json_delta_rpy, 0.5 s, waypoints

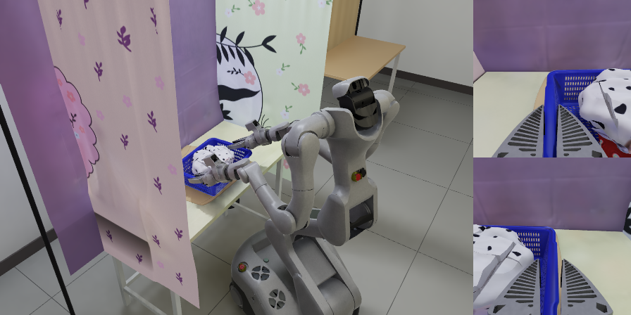R 499 50 110, 79 34 -51, 40 -92 0, 40. L 383 361 99, 81 30 -51, 35 -94 0, 23. Base. Camera -993 1107 1282, 67 -48 -56, -59 -81 0

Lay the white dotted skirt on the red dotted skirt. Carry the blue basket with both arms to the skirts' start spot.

{"right": {"position": {"x": 3.4, "y": 2.6, "z": -9.6}, "rotation": {"roll": 0.1, "pitch": 0.0, "yaw": 0.0}, "grip": 0.31}, "left": {"position": {"x": 0.0, "y": 0.0, "z": -0.3}, "grip": 0.00}}
